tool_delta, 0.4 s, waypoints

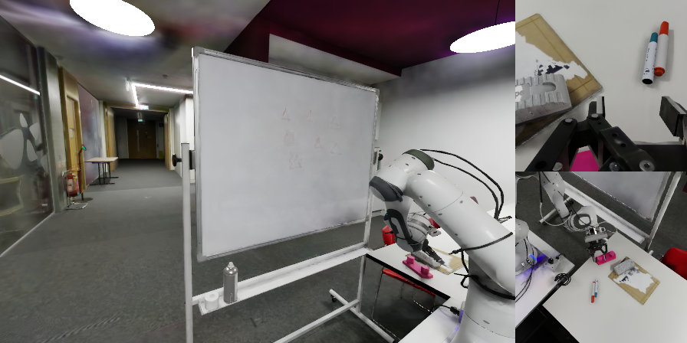R 932 552 979, 77 64 -6, -15 9 -99, 60. Camera 659, 0 14 99, 100 -3 0

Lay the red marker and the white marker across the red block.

R542541560485434514501
